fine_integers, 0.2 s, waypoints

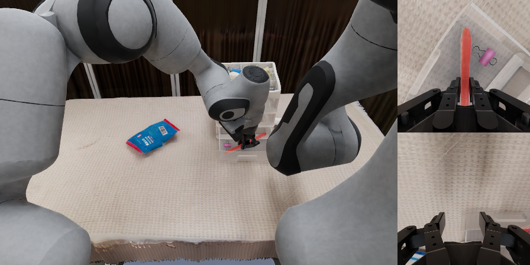R 403 -266 86, 33 0 -95, -1 100 0, 50. L 510 -149 35, 23 0 -97, 81 55 19, 13. Camera -153 -36 675, 75 5 -66, 4 -100 -3
40263,-26592,8591,-154,28097,-42,4954,50999,-14901,3518,13841,25870,1664,1287

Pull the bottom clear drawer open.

40267,-26576,8616,-150,28093,-41,4955,50955,-14706,3295,13796,25849,1521,0
